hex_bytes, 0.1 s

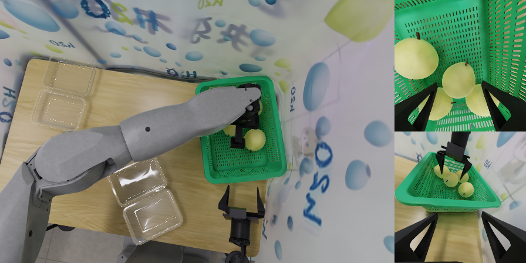R 149 735 -89, 16 36 92, 95 -29 -5, 89. L 130 766 134, -2 99 -13, -100 -1 9, 90. Camera 842, 0 99 14, 100 0 0

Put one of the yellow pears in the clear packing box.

80080080080080080001E8087F786480B7FC7FB020
